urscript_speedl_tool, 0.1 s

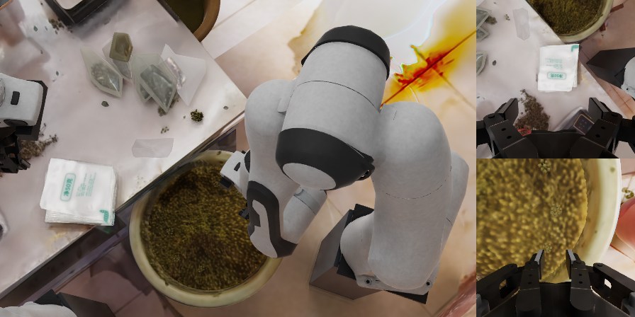R 49 1257 313, 1 100 1, 58 -1 82, 28. L -377 886 334, 3 100 0, -6 0 -100, 85. Camera 1648, 0 95 32, 100 0 0

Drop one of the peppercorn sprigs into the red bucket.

speedl(in_tool([0.000, 0.000, 0.000, 0.00, 0.00, 0.00]), a=5) # right
rq_move(169) # right
speedl(in_tool([0.006, 0.003, -0.001, 0.00, 0.00, 0.00]), a=5) # left
rq_move(0) # left
